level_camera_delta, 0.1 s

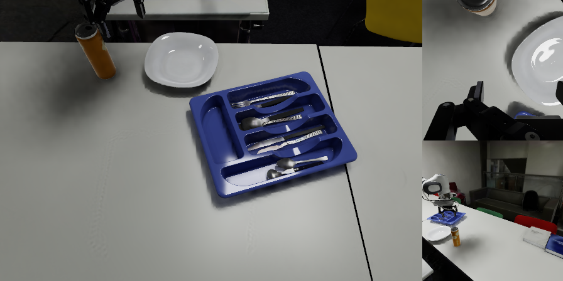R -193 422 507, -1 100 -2, 72 2 69, 86. Camera 627, 0 89 46, 100 0 0

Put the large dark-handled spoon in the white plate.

R541505487502489500489
